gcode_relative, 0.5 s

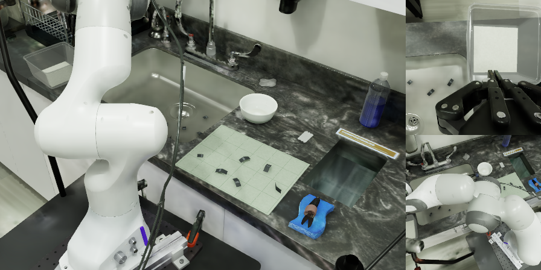R 431 596 125, -28 17 -94, 19 98 12, 6. Camera -439 -544 830, 64 44 -63, 57 -82 1

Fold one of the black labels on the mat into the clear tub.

G91 G1 X-34.7 Y45.5 Z-47.2 A-0.4 B-0.9 C-0.1 S0.4
